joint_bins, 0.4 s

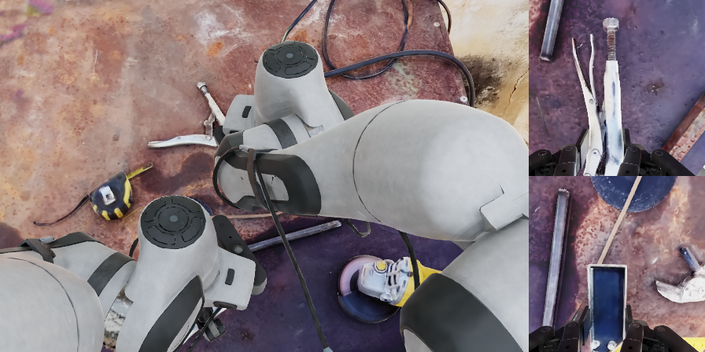R joints 42 25 -15 -120 12 144 -95, 527 -26 54, 1 2 -100, 92 39 1, 39. L joints -35 -2 7 -162 3 158 29, 314 120 46, -3 2 -100, -87 -50 1, 39. Camera 72 33 968, 46 -3 -89, -8 -100 0

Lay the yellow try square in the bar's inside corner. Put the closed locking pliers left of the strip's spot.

146 125 124 120 131 132 197 0 151 126 139 122 133 133 101 0
